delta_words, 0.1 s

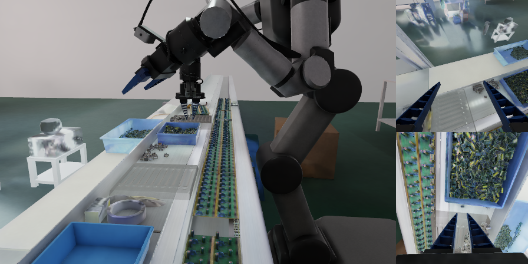R -35 248 1252, 0 100 0, -100 0 -8, 21. L -160 83 798, -75 59 29, 36 0 93, 101. Camera 311, 0 24 97, 100 0 0

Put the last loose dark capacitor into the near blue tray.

R down 1 away 1 tipaway 0 open 1
